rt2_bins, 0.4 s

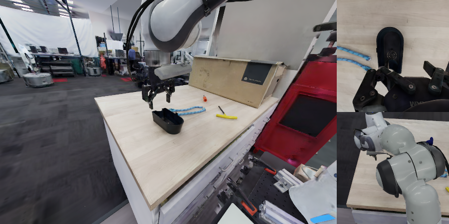R 553 249 131, 0 -12 -99, -5 99 -12, 88. Camera 182 503 341, 68 -56 -47, -60 -80 8

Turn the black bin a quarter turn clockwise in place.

0 128 128 133 128 128 128 1
